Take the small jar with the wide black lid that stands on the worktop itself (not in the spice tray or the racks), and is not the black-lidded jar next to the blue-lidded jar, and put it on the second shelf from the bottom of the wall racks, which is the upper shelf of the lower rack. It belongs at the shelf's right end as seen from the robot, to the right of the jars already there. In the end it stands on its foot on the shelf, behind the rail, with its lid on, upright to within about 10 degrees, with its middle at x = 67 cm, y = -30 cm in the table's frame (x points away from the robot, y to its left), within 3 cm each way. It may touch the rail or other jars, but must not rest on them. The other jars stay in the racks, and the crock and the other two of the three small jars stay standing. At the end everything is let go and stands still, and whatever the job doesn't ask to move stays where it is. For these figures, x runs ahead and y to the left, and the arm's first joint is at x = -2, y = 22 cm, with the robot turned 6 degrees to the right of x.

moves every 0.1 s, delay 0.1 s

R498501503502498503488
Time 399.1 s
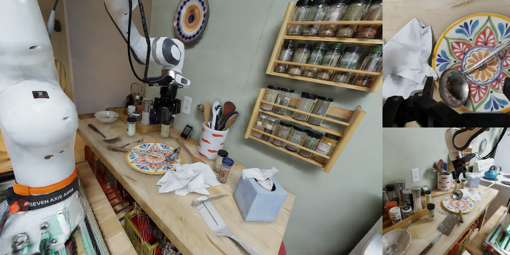C522 R480564412499594465425523562088e425452341

R496503506503496506488
R492506515509490514491
R489508523513486520500
R488509532520481525500
R488509539524478528500
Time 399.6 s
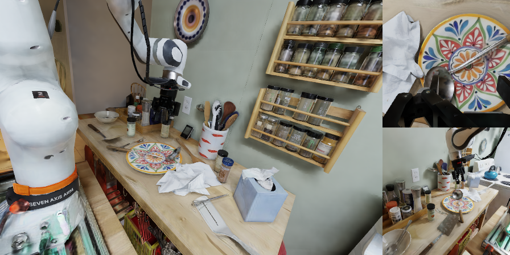C522 R477566417487596474416504554076e427452341

R489508544529476527500
R490508547532476525500
R492507548534477520500
R494506548536478516500
R497504548536480511500
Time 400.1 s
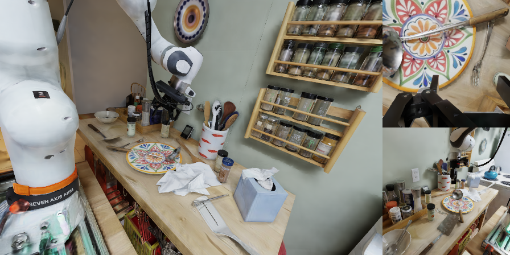C522 R472569432461592504411461521076e432453345

R500503547537482508500
R503503545537485503500
R506504543537487499500
R508505540535490494500
R509507537534492491500
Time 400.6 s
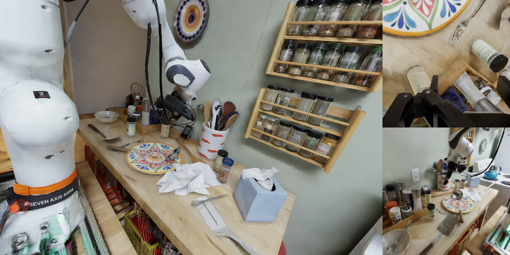C522 R473570451452578540412456481076e437455349

R510507533531494487500
R512508530529496485500
R513508526525497483500
R513508523522498482500
R511508519517499482500
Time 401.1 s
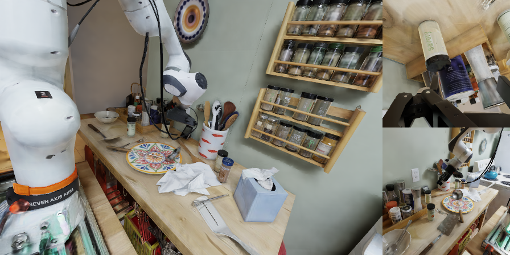C522 R478572462463567564408481466076e439456352

R510507516513500483500
R507506511509500486500
R504504507506500490500
R502503503504500493500
R501501501502500496500
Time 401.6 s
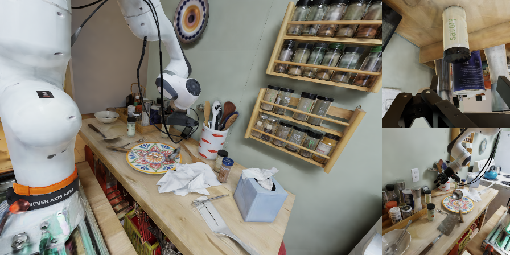C522 R480574465471565570406496465076e439457354

R501501499501500497500
hold
hold
hold
hold
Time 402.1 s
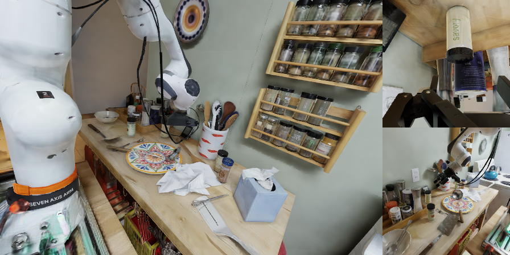C522 R481574465473565571406498465076e439457355

hold
hold
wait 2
R499502506
R497505511
R495512520
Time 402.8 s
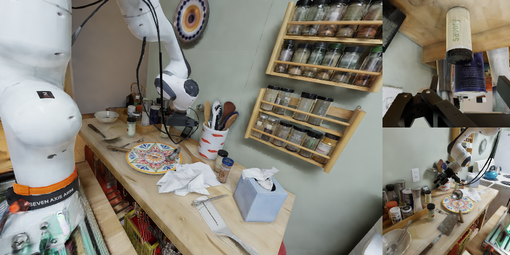C522 R479575466473565571406499465076e440457356

R495519528
R496526533
R498530535
R499531534
R501531532
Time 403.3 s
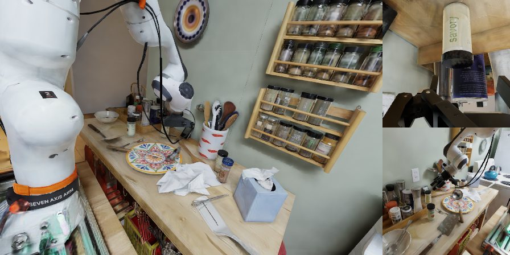C522 R475582474473565571406499465076e442460362

R502527528
R503523525
R504517520
R504512517
R505508513
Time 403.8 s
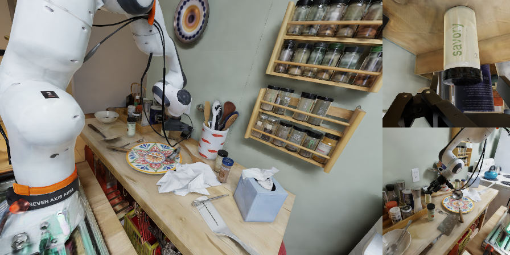C522 R474589479473565570406499465076e446464368

R505505511
R505503509
R505503508
R504503508
R504503507
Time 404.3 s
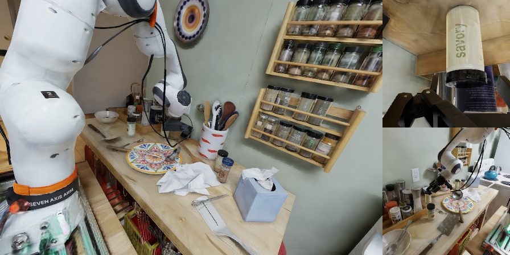C522 R475589480473565571406499465076e447465370

R503503505
R501502503
hold
hold
hold
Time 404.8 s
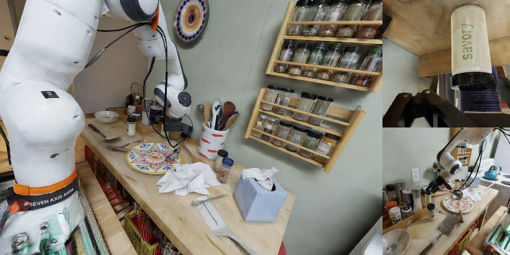C522 R476590482473565571406499465076e448466371

R499498499
R499498499
R500498498
R500498498
R500498498
R500498498
R500498498
R499498498500500500460
R499498497500500500460
R498498497500500500460
R498498497500500500460
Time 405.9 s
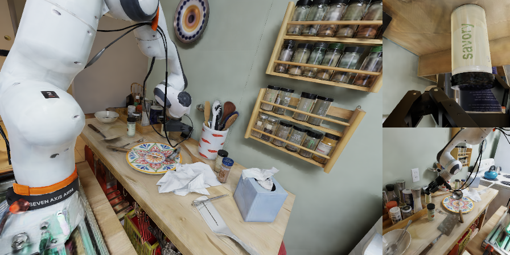C522 R476590482473565571406499465052e448466371

R498498496500500500460
R497499496500500500460
R497495496500500500460
R497492496500500500460
R496482495
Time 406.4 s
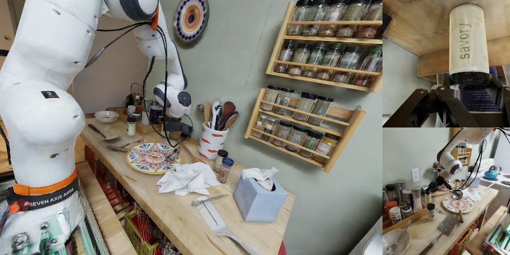C522 R475590481473565571406499465050e447465370

R495473495
R494460493
R492451490
R493441485
R494434480
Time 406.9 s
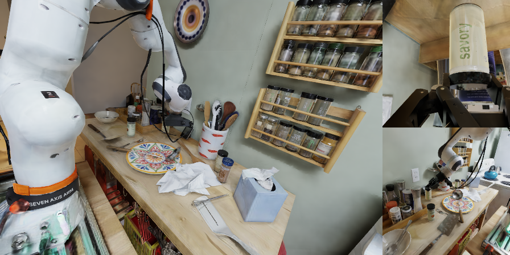C522 R475578481474565572406501466050e442461363

R501430471
R508428462
R521433451499500503490
R530438443500501503490
R538446438500503503490
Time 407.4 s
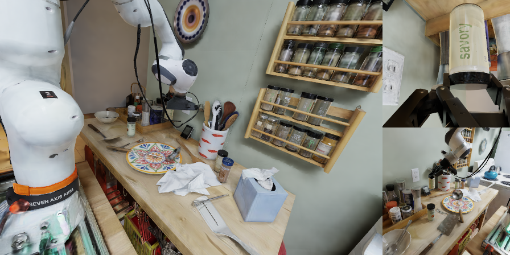C522 R481553470476565572406502467050e432454347

R542453436501504503490
R545459436501506502490
R547463436502508502490
R549467437503510502490
R550469438504511502490
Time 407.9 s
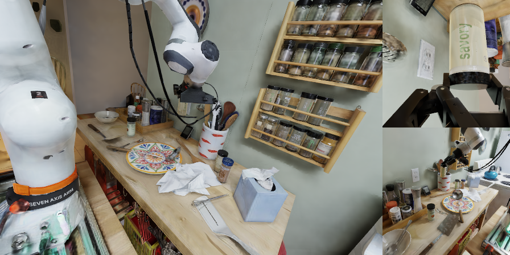C522 R501537448484561578403504477050e425452333

R551471438504512502490
R552473439505513501490
R553474439505514501490
R554475440506515501490
R555476440507516500490
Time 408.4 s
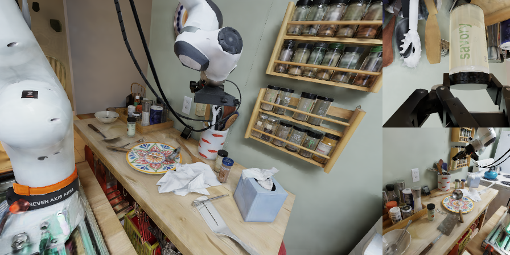C522 R522527426500555584400505497050e421452326

R556476441508516500490
R558475443509517500490
R561474444509517499490
R564473445509518499490
R567474446509518498490
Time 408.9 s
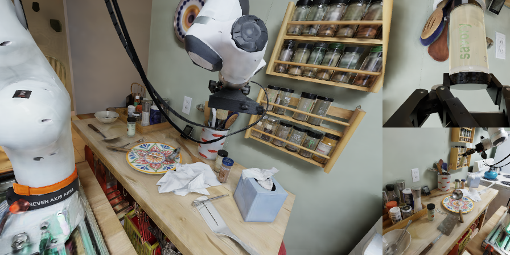C522 R545518401523544586403504524050e420452323

R570476447508518498490
R572480448507518498490
R573483451506517499490
R572485453506516499490
R569486457505515499490
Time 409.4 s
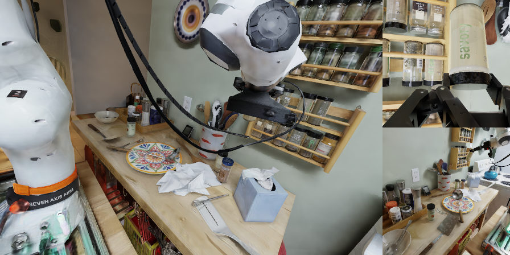C522 R563511383542535584410502544050e424452323

R566487459505515498490
R561488464504513498490
R556489468503512499490
R549490474502510499490
R544491478501509499490
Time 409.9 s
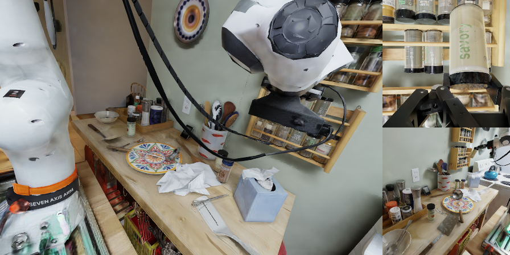C522 R581505369557528577420499560050e431452326

R536493484501506499490
R529495489500504500490
R523498493
R518499496
R515499497
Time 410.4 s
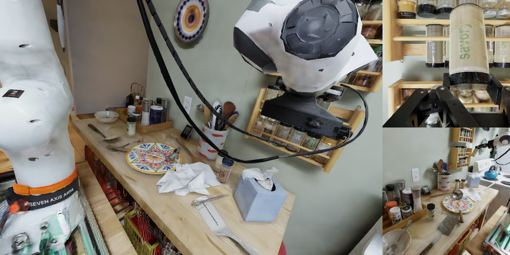C522 R586504366561527575422499563050e435453327

R514499498
R513499498
R513499497
R512500498
R509501499
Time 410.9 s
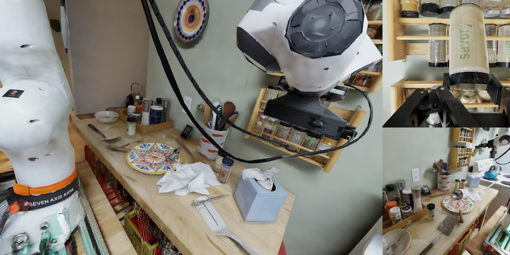C522 R589504365561527574423499564050e436453328

R505501500
hold
R498499501
R496498501
R496498501
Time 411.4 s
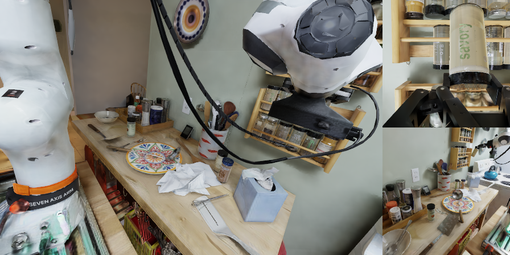C522 R590504365561528574423499564050e438453329

R496499501
R496499501
R497499500
R497499500
R497499500
R497499500
R502495495501500499490
R508491491502500498490
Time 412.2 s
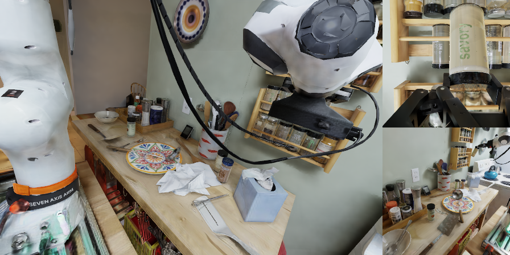C522 R590504366561527575423499563050e439453329

R520484483504501496490
R533477477505501494490
R546475476506501493490
R556477479505501493490
R562483490504501493490
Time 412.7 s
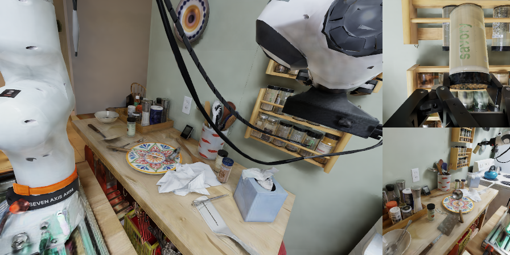C522 R598493357563516576423498564050e445455331

R565488500503501494490
R561495512502501495490
R556499519501500496490
R549503524501500497490
R544504526501500497490
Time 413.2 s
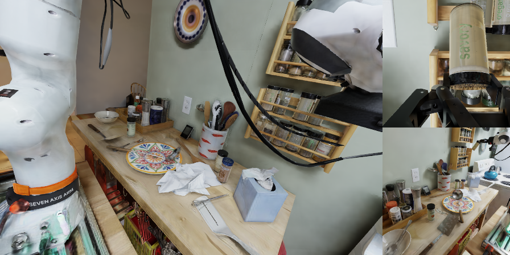C522 R613489360564510576423500564050e457459335

R539507526
R535509525
R531512521
R527514518
R524517514
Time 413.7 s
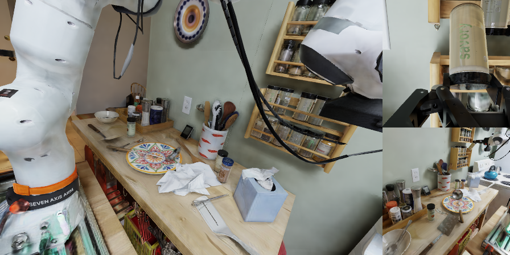C522 R622491369563508577422501563050e466464339

R522519512
R521520511
R520521511498502501490
R521520512494502503490
R522519513491502505490
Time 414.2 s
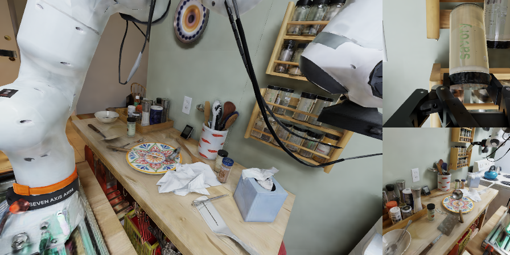C522 R625496372563510577422500563050e470467341

R522517514488502509490
R521516516485502511490
R520516515485502511490
R519518513485502511490
R520519511488502508490
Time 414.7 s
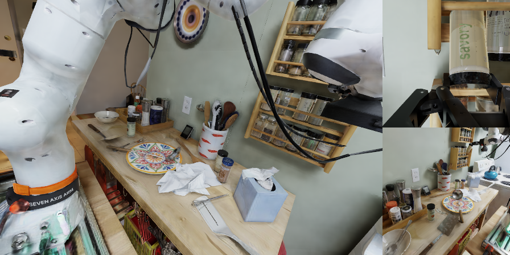C522 R629498376560527575422499563050e473470344

R521520510491502505490
R523518513495502501490
R525516517499502499490
R526514520501502498490
R527511522503502496490
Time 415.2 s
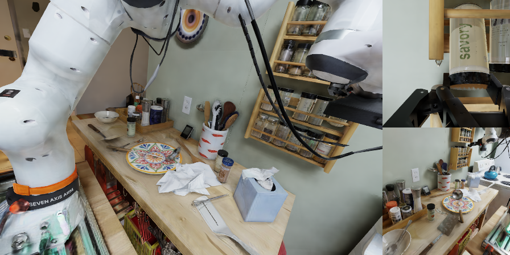C522 R632501379559530575422499563050e476473345

R522511518502502497490
R517512514501502497490
R513510508500502497490
R509509505500501497490
R508506504500501497490
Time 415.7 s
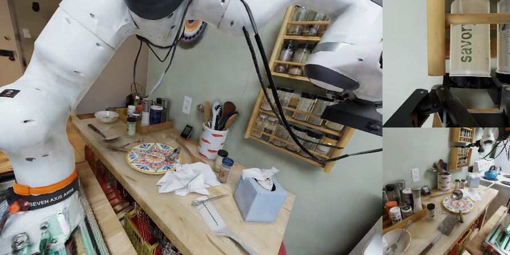C522 R635504381560528575423498563050e479475347

R508506505499501497490
R508506505
R507506506
R507506505
R507506505
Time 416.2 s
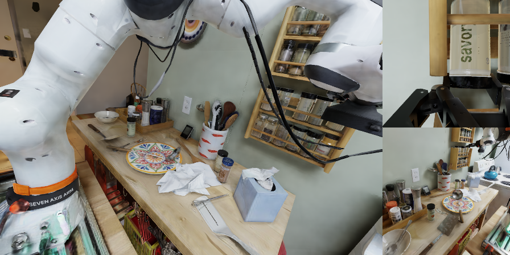C522 R636504381561528575423499563050e479476347

R507506505
R506505504
R505505503
R503504502
R502504500
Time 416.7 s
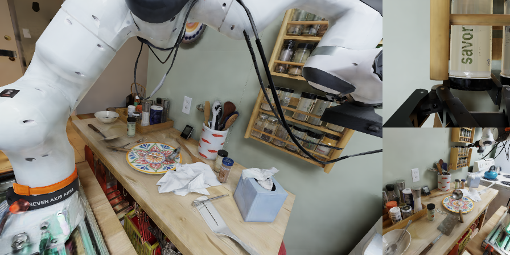C522 R637504383562526574423500564050e480476347

R501504499
R500504498
R499504498
R499504498
R499504498
R499504498
R499504498
R499504498
R499504498
R499503498500500501514
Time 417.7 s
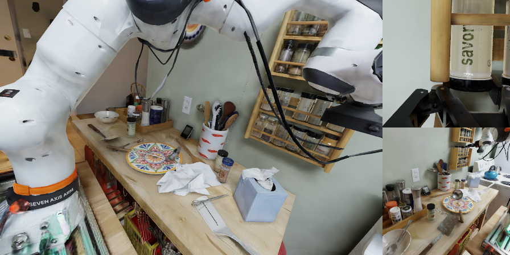C522 R637504383562526574423500564050e480477347

R499503498500500501510
R499503499500500501510
R497501501
R496500503
R496500504500499501500
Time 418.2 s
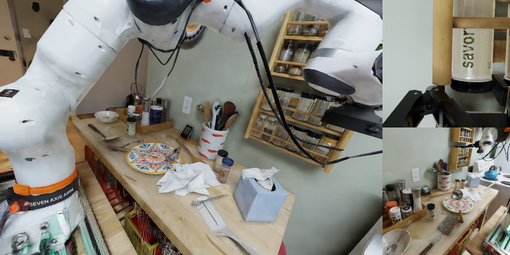C522 R638505382562527574423500564060e480477347

R494499504500498501500
R492498503
R489497501
R486497499501497501500
R482495495501497501500
R479494490501497501500
R472492483
R466490477
R460488472
R455486469
